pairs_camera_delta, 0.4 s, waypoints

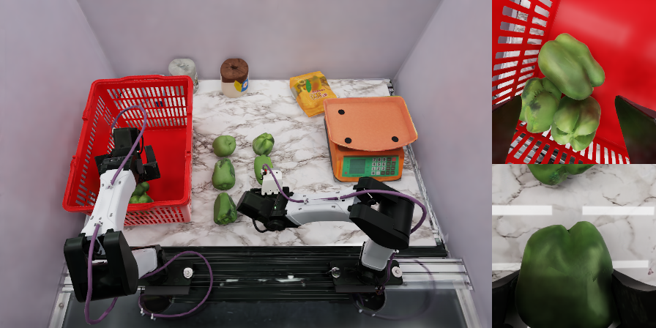R 78 139 991, 2 -22 97, 100 -8 -4, 66. L -351 45 932, -39 2 92, 89 -24 39, 103. Camera 959, 0 -49 -87

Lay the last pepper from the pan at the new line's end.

R: position x=-13 y=-22 z=-5 rotation rx=+5.4 ry=-1.9 rz=+2.1 grip=-40 | L: position x=+0 y=+0 z=+0 rotation rx=+0.1 ry=-0.1 rz=+0.0 grip=+1
